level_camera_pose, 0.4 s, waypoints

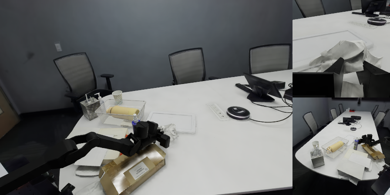R 30 558 650, 65 26 72, 74 0 -67, 13. Camera 639, -5 46 89, 99 10 0
R508640413565526572574500433013

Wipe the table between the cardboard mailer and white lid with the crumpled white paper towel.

R509640406568529568571500429008
